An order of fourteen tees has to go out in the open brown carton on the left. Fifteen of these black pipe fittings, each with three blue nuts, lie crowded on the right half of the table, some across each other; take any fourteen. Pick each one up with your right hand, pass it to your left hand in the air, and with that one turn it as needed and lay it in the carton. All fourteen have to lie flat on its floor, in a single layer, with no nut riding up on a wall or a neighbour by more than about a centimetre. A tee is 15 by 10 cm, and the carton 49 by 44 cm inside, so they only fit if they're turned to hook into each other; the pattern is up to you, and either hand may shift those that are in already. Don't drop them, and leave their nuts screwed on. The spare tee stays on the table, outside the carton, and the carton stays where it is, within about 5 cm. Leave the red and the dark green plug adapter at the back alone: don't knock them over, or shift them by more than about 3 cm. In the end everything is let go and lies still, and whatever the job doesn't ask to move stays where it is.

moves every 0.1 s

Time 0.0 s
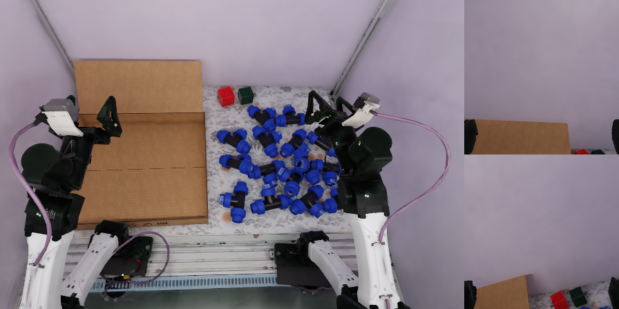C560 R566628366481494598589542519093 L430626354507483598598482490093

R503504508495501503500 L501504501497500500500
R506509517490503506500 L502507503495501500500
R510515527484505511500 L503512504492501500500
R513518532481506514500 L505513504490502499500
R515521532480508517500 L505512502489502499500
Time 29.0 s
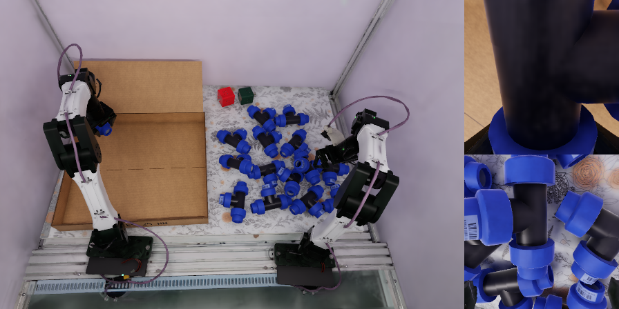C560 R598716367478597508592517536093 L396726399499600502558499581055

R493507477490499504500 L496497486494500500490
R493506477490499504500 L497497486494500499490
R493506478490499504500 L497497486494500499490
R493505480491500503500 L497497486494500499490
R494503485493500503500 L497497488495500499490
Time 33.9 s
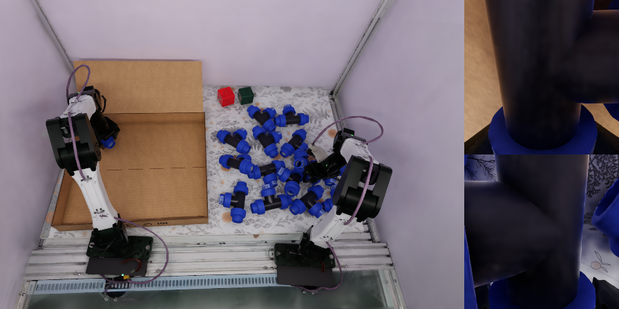C560 R591739362476597501591522536069 L395744396498600499559502581055

L500504499
L500504499
L500504499
L501504499
R500500500500499500472 L500504499498500499514
R500500500500499500472 L500504499498500499508
R500500500500499500481 L500504499499500499507
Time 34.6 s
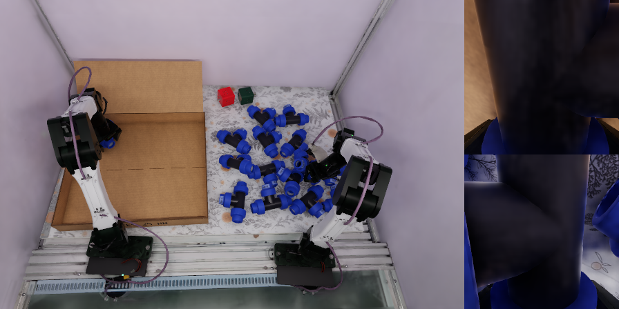C560 R591739362476597502591522536054 L395747395499600496559504580064

R500500500500500499487 L501495501
R500500500500500499487 L500491502
R500500500500500499487 L500491502
L500491502
R501490499 L501477502
R500480499 L501462502
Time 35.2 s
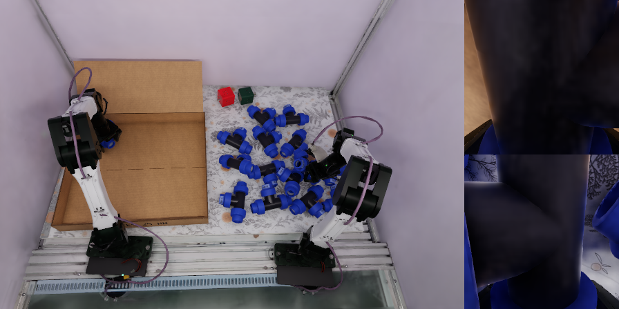C560 R591739362476597502591522536054 L395747395499600496559504580063

R495463504501503501490 L505444505504500500500
R488447510503505503490 L509428508506499499500
R477437519506511507490 L525428512511498496500
R468433525510516511490 L540436514515496492500
R461439523509518514490 L550451513515496489500
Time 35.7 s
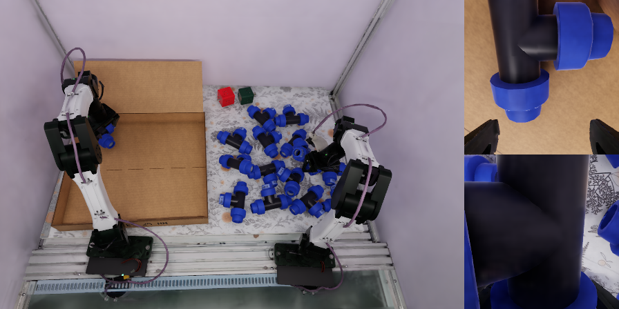C560 R585725367472596505592525531054 L400727400500600507559494580063

R460447521508518516490 L552461515516495487500
R463454519507517516490 L545470513514495487500
R464456519506516517490 L543475512514495487500
R463454520507516517490 L544474514515495486500
R464454520508515517490 L544474515515496486500
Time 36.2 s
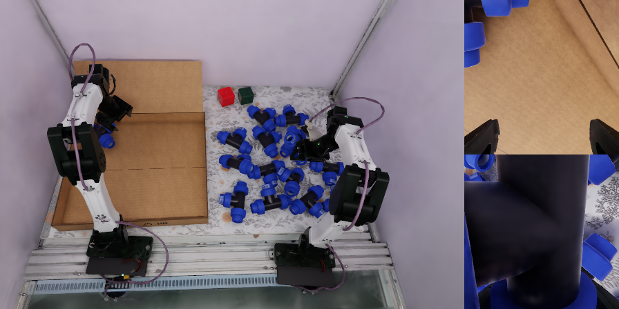C560 R572716371459591511591539514054 L416718404511597521556476580063

R462453520508514518490 L546471516516497485500
R462452520508513519490 L547470515517497484500
R464453522509512519490 L546473513516498484500
R462453521508511519490 L548471511516499482500
R461452520508511520490 L549470511516500481500
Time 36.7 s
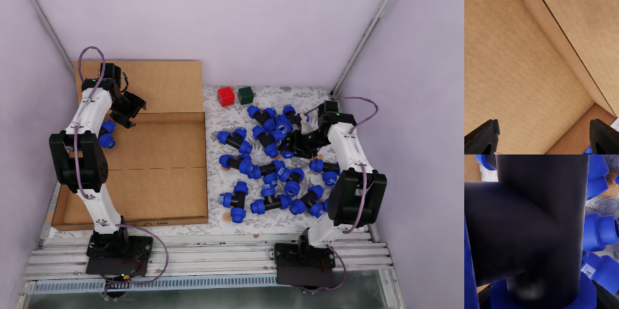C560 R559709374447583515584554500054 L431711406525590535550457575063

R462452519508510520490 L547471510515500481500
R462451517507509521490 L549470508514501481500
R462450516506508522490 L550469506514502480500
R463452514506507521490 L548470504514503480500
R461452512505505522490 L549469500513504479500
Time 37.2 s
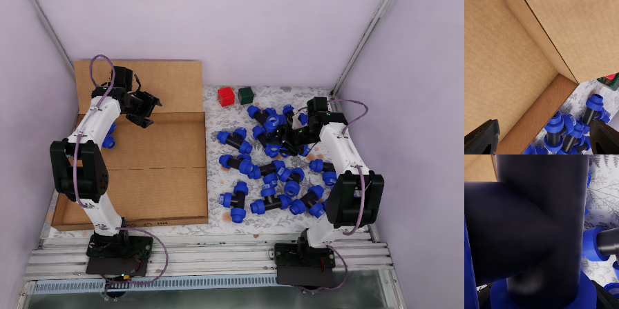C560 R545703376434573516572568488054 L447706406541580544542441568063

R461452510505504522490 L550468498513505479500
R463453508504504522490 L548468497513505479500
R463455505502503522490 L549468493512507479500
R463456501501501522490 L549468490511507478500
R465460499500500521490 L546468490511508479500
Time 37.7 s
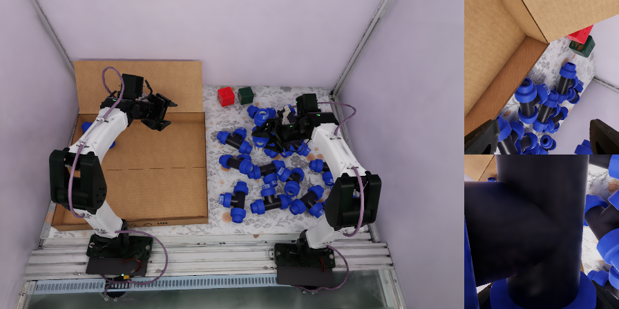C560 R532697376422561514558579479054 L463700402557566548533428560063

R465462496499499521490 L547469485510509479500
R466462494498498522490 L546469482510510478500
R468463493499498521490 L543470481509510479500
R468462491498496521490 L543470477509512479500
R469462490499496520490 L541470477509512480500
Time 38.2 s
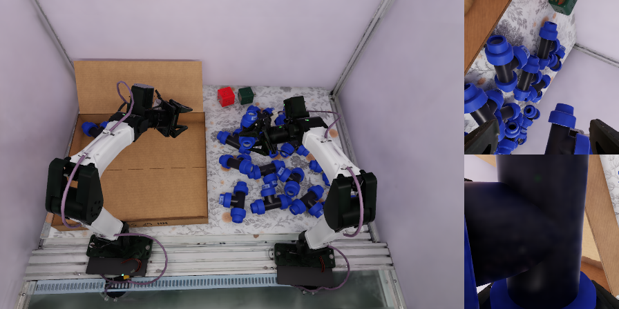C560 R521694373413549507544583466054 L478696395573551545524419553063

R471462490499495519490 L538472475508512480500
R479465493502496516490 L529475481507510484500
R482466493503496514490 L525476485506509486500
R485468493504496513490 L522478487506508488500
R485469492504495512490 L522482486505508489500
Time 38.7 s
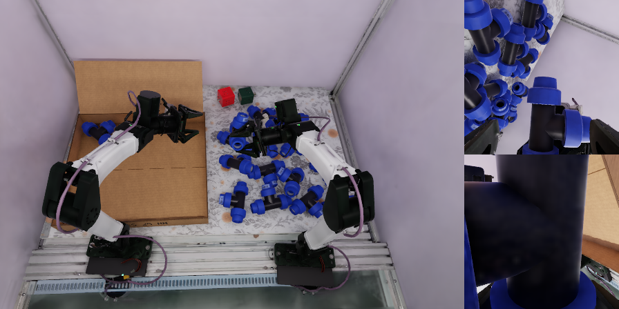C560 R513693369408540500536583458054 L487694388583540539518415549063

R486469491505495512490 L520484485505507490500
R488469493506495511490 L517483488505506490500
R491471494507496511490 L514483490505506491500
R492471495507496510490 L513483490505506492500
R492471495507496510490 L512483490505506492500
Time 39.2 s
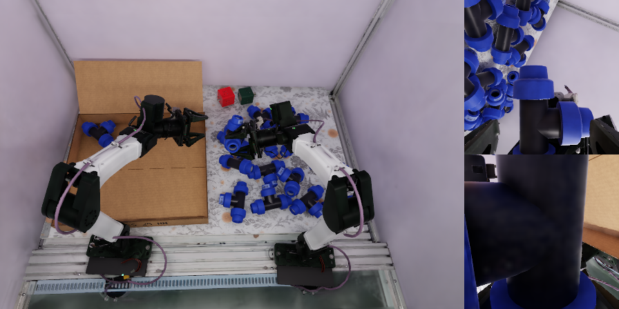C560 R509692367407535496533583455054 L491693385586535536515413548063

R492471495507496510490 L512485489504506492500
R493471495508496509490 L511486490504505493500
R496473496509497508490 L509485492504504494500
R498472498509497508490 L507485494504504495500
R499473498510497508490 L505486495504503495500
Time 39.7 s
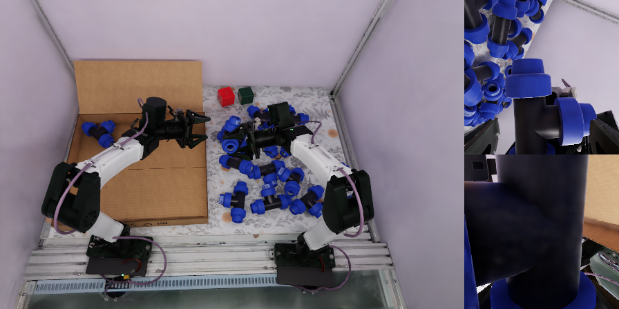C560 R508692366406533494532582453054 L493693384588533535514413547063

R499473498510497507490 L504487495504503495500
R499473499510498507490 L504487495504503495500
R500475499510498506490 L504487495504503496500
R500480500508498505490 L504488496504503496500
R500490501504499503490 L503491497503503497500
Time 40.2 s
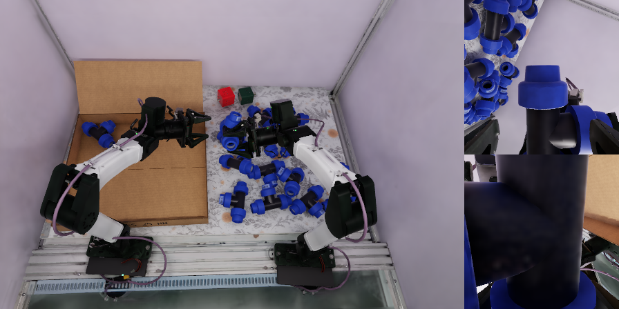C560 R507685365404528494528587460054 L494690383589529534512411544063

R500498503 L502496498
R500501504
R501502504 L500502500
R501502504 L499503501
R501502503 L499503501
R500502503 L499503501
R500502503 L499503501
R500502503 L499503501
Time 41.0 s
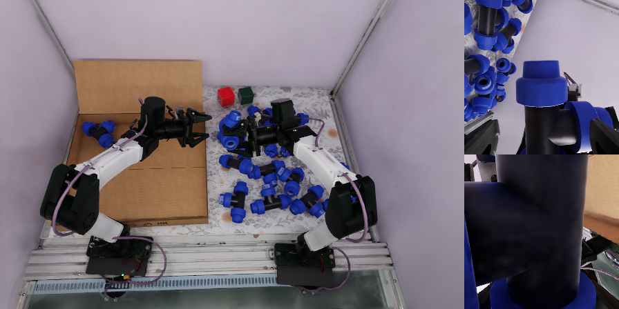C560 R507684365404527494527588462054 L495689383591527533511410543063

R500502503 L499503501
R500503502 L499503501
R500504501 L500503501
R500503500 L500503500
R500502500 L500503500
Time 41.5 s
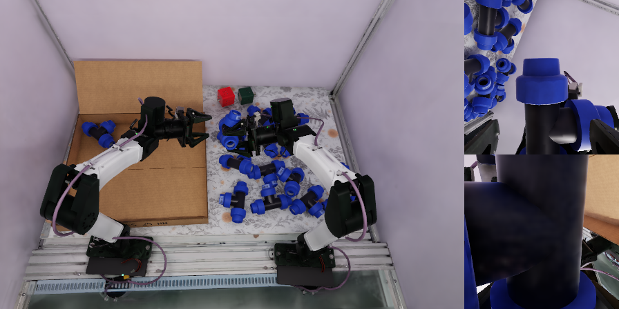C560 R507684365404527494527588462054 L495689383591527533511410543063

L500503501
L499502501
L500502500
L500502500
hold
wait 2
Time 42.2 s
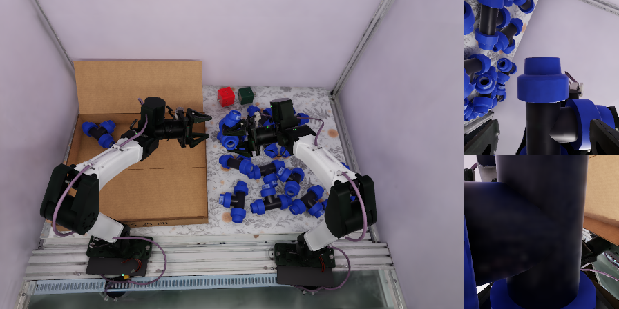C560 R507685366404527495527588461054 L494689382590527533511411543063

L506503503500501499530
L512505506500503498530
L521507509500503498521
L529504511501503497500
L524494508503502496500
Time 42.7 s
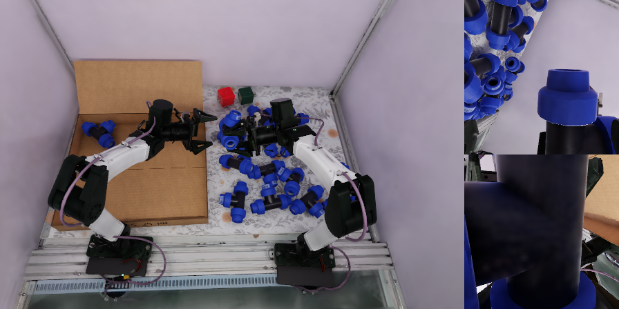C560 R507685366404528495527588461054 L499697383591530528514413548092

L523485512505500496500
L519482515506498496500
L520483516506498496500
L517487513505498497500
L514488511504498497500
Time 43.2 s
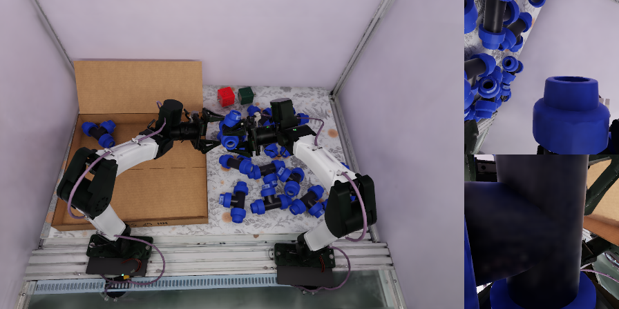C560 R507685366404528495527588461054 L505697384592529527514413546092

L513486512504498497500
L514485512505498496500
L514486512505498497500
L513487511504498497500
L513486511504498497500
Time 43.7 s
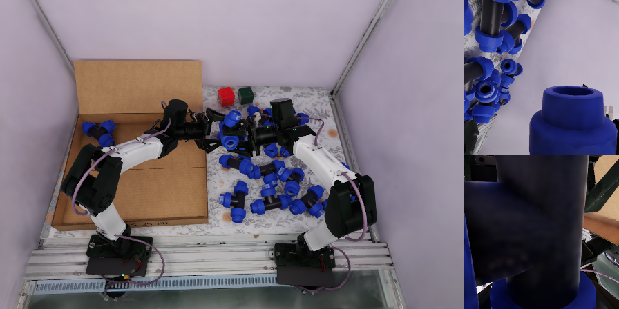C560 R507685366404528495527588461054 L509698386591529528514412546092

L512485510504499497500
L509485509504499497500
L507485509504499496500
L505485508504499496500
L505485508504499497500
